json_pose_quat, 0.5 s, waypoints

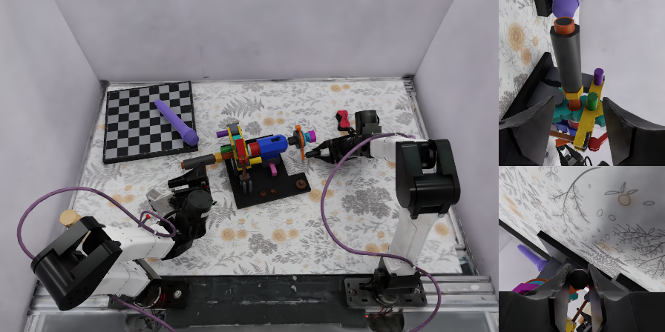R 418 -177 42, 44 46 -77, -79 -21 -58, 19. L 302 172 122, 95 19 -25, 25 6 97, 55. Camera -181 24 963, 51 2 -86, 0 -100 -2
{"right": {"position": [0.418, -0.177, 0.042], "rotation": [0.334, -0.776, 0.533, -0.054], "gripper": 0.019}, "left": {"position": [0.302, 0.172, 0.122], "rotation": [0.388, 0.499, 0.615, 0.471], "gripper": 0.055}}

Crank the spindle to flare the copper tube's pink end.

{"right": {"position": [0.407, -0.173, 0.044], "rotation": [0.342, -0.777, 0.528, -0.031], "gripper": 0.004}, "left": {"rotation": [0.388, 0.499, 0.615, 0.472], "gripper": 0.054}}
